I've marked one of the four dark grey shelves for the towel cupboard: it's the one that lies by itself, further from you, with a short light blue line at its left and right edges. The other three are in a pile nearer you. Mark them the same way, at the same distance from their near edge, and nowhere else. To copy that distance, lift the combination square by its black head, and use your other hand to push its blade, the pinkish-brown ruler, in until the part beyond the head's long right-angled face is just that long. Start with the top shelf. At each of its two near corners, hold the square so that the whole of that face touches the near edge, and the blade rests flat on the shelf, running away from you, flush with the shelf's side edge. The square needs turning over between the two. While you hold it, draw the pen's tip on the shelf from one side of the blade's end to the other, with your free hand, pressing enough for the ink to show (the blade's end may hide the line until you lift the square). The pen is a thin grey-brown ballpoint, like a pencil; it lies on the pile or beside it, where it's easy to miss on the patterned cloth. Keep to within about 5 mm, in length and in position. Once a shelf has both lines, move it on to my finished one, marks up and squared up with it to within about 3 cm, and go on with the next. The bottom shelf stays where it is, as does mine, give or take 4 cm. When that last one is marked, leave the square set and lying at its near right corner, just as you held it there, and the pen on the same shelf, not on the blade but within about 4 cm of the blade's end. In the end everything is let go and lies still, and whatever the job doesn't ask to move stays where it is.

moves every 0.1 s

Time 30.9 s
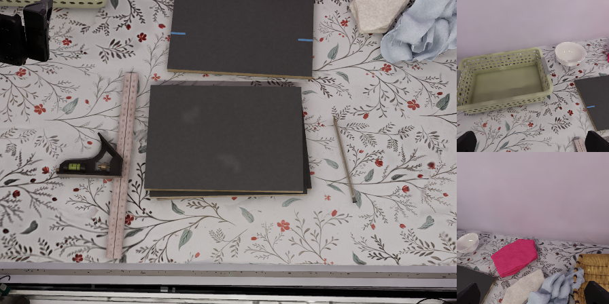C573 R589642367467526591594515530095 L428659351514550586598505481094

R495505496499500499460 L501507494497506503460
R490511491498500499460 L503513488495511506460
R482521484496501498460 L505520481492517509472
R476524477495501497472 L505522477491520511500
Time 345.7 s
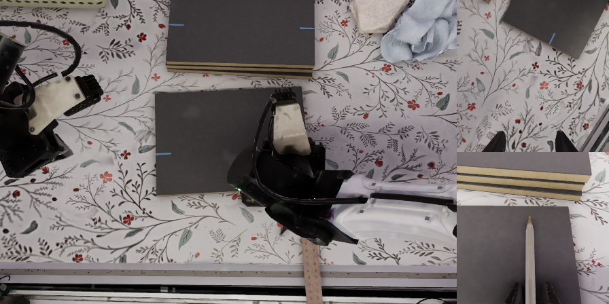C573 R517714323493567574600500510020 L440683310529594517549500413042

R498497501
R498497501
R498485501
R498474500
R503462502
R506452505
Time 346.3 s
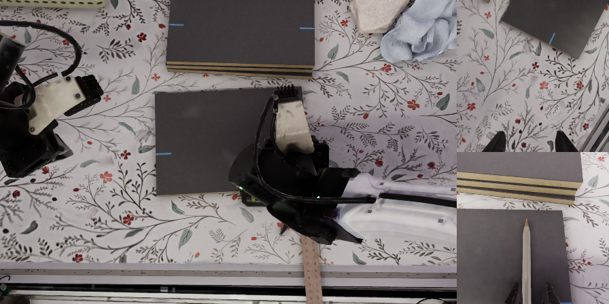C573 R518709322493567574600499510020 L440683310529594517549500413042

R518456504
R530465502
R530480500
R536490496497498496500
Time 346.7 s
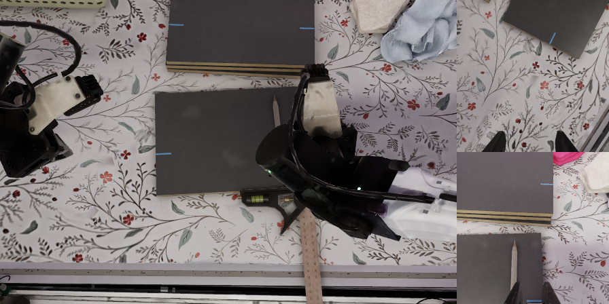C573 R525695324492564576600504507020 L440683310529594517549500413042

R536493495496497495500
R541491494496497496500
R530491496497498497500
R529490496498497498500
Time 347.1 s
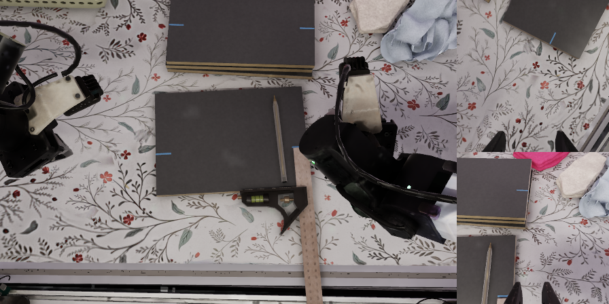C573 R536690324493565576600503506020 L440683310529594517549501413042

R530492495497496497500
R537494494496496496500
R530493496497497497500
R523494495497496498500
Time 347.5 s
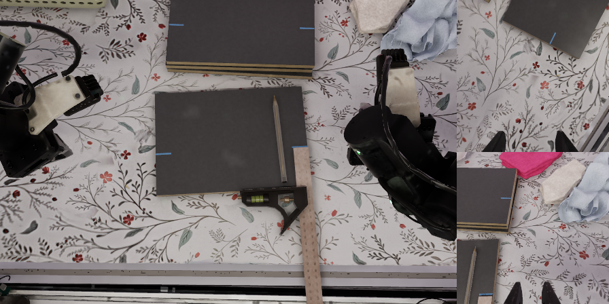C573 R547685324493564576600503506020 L440683310529594517549501413042

R518500494496496497500
R519503494496496496500
R517502495496497497500
R513502496497496497500
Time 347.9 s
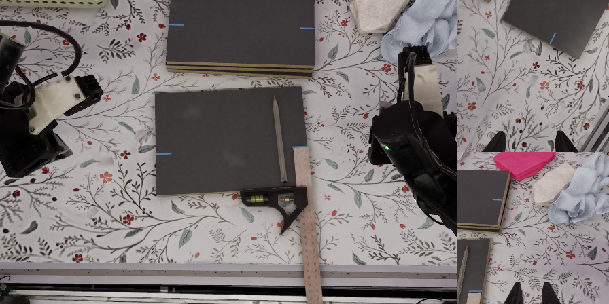C573 R553682324494565576600502507020 L440683310529594517549501413042

R509503496496496497500
R508505496496496497500
R507505496497497498500
R507504496497497498500
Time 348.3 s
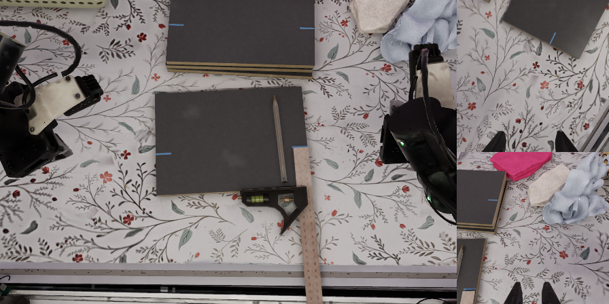C573 R556681324494565576600501507020 L440683310529594517549501413042

R507504496497497499500
R505504497497497499500
R502506497497497499500
R500508497497497498500
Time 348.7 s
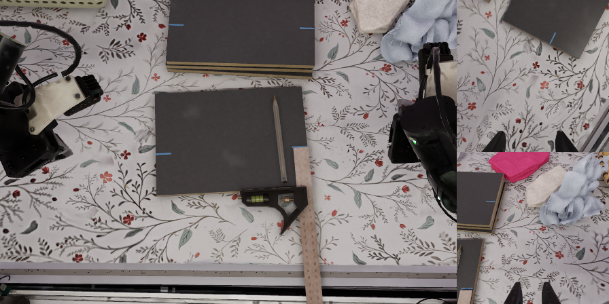C573 R558680323493565576600502508020 L440683310529594517549501413042

R499509497497497498500
R499509497497498498500
R498508498497498499500
R499507498497498499500
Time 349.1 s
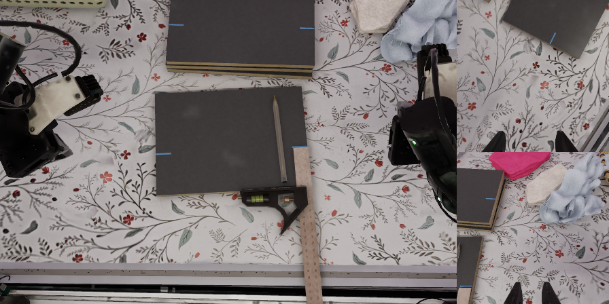C573 R557681323493566575600501509020 L440683310529594517549501413042

R499506499
R499505499
R500503500
R500502500
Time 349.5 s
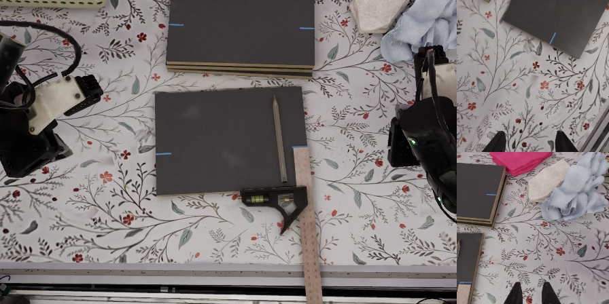C573 R557682323492567574599501510020 L440683310529594517549501413042

hold
hold
hold
hold
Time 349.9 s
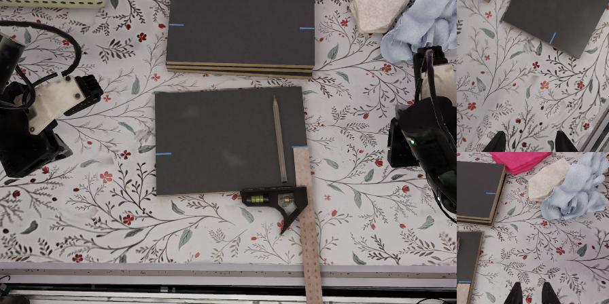C573 R557682323492567573599500510020 L440683310529594517549501413042

hold
hold
hold
hold
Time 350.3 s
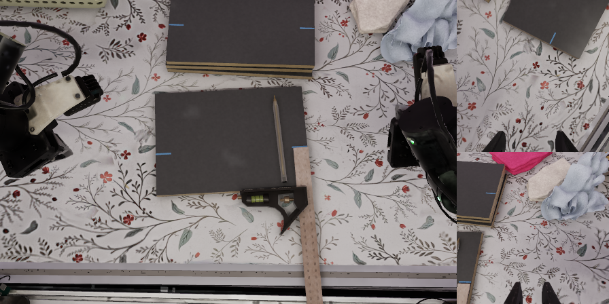C573 R557682323492567573599500510020 L440683310529594517549501413042

hold
hold
hold
hold
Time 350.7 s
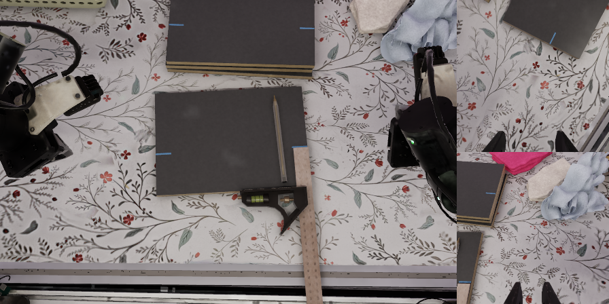C573 R557682323492567573599500510020 L440683310529594517549501413042

done
